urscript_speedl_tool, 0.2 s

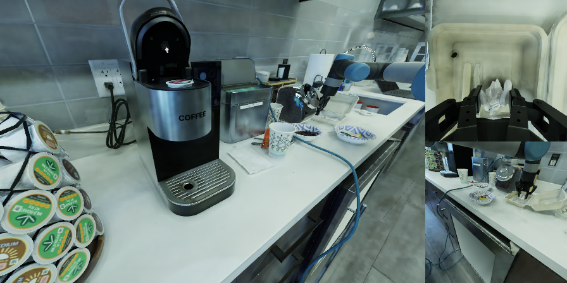R 616 320 949, -10 99 9, 71 0 70, 34. Camera 353, 0 48 88, 100 0 0

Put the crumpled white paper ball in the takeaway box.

speedl(in_tool([-0.002, -0.002, 0.000, 0.00, 0.00, 0.00]), a=5)
rq_move(236)
